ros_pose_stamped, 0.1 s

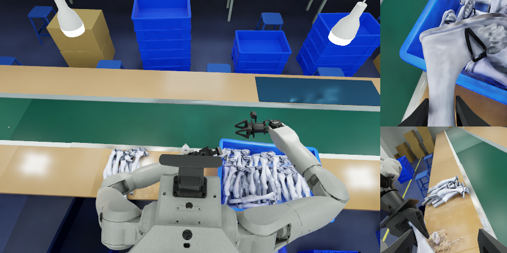R 569 -255 417, -1 99 -15, 91 -5 -40, 61. L 456 -133 288, 42 -59 -69, -90 -35 -25, 26. Camera -98 -6 1460, 54 2 -84, 4 -100 0
right_pose: {position: {x: 0.5693, y: -0.2548, z: 0.4171}, orientation: {x: -0.632, y: -0.417, z: -0.351, w: 0.550}}
right_gripper: {position: 0.0613}
left_pose: {position: {x: 0.4560, y: -0.1329, z: 0.2878}, orientation: {x: 0.730, y: -0.560, z: 0.375, w: 0.116}}
left_gripper: {position: 0.0263}

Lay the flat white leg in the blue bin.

right_pose: {position: {x: 0.5793, y: -0.3085, z: 0.4536}, orientation: {x: -0.602, y: -0.432, z: -0.442, w: 0.506}}
right_gripper: {position: 0.0619}
left_pose: {position: {x: 0.4358, y: -0.2265, z: 0.2857}, orientation: {x: 0.747, y: -0.561, z: 0.318, w: 0.163}}
left_gripper: {position: 0.0000}
